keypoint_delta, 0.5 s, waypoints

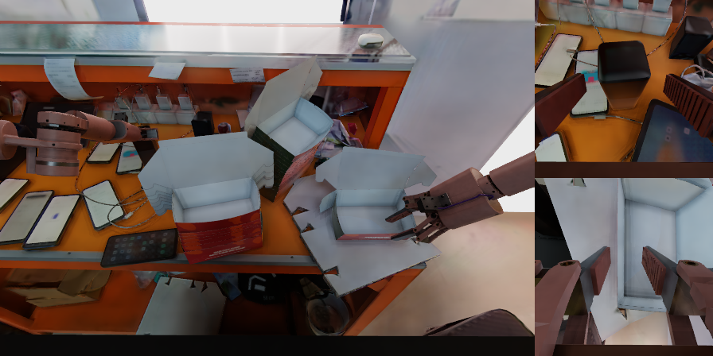R 288 493 319, -45 88 16, -2 -19 98, 36. L -375 456 604, -9 67 74, 99 -1 13, 81. Base. Head 0 46. Camera 575, 0 72 70, 100 0 0

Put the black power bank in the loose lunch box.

R489515502500500505500502496 L494524525498500501499499499 B500500500
